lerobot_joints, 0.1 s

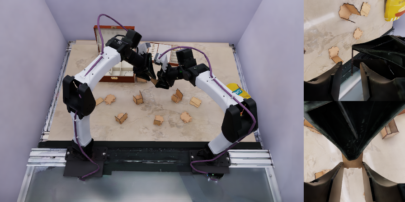R joints 28 90 74 -30 -39 -29, 316 -34 194, 19 81 -56, 96 -27 -7, 32. L joints -30 112 109 -59 32 -32, 332 -1 213, 9 -65 -75, -13 -76 64, 32. Camera -193 -7 960, 47 0 -88, 3 -100 2
{"right_j1.pos": 27.5, "right_j2.pos": 90.5, "right_j3.pos": 73.9, "right_j4.pos": -29.6, "right_j5.pos": -38.6, "right_j6.pos": -28.6, "right_grip.pos": 37, "left_j1.pos": -29.9, "left_j2.pos": 111.9, "left_j3.pos": 108.8, "left_j4.pos": -59.1, "left_j5.pos": 31.5, "left_j6.pos": -31.6, "left_grip.pos": 37}

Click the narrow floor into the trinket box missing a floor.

{"right_j1.pos": 27.5, "right_j2.pos": 90.5, "right_j3.pos": 73.9, "right_j4.pos": -29.6, "right_j5.pos": -38.6, "right_j6.pos": -28.6, "right_grip.pos": 0, "left_j1.pos": -30.5, "left_j2.pos": 110.2, "left_j3.pos": 108.0, "left_j4.pos": -58.6, "left_j5.pos": 30.0, "left_j6.pos": -31.4, "left_grip.pos": 38}
